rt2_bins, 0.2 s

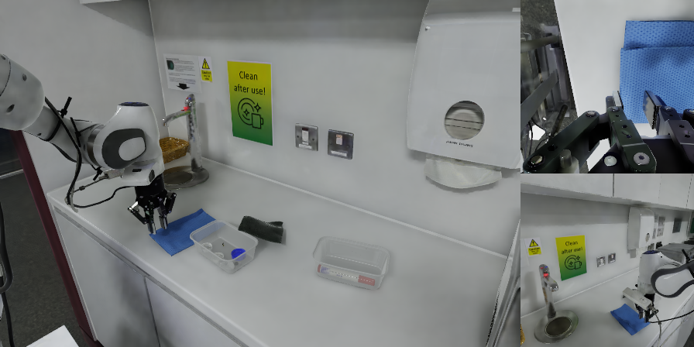R 424 196 63, 0 0 -100, 100 -4 0, 28. Camera 58 -565 587, 64 64 -43, 69 -72 -3

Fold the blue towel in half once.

0 126 129 122 128 127 130 173
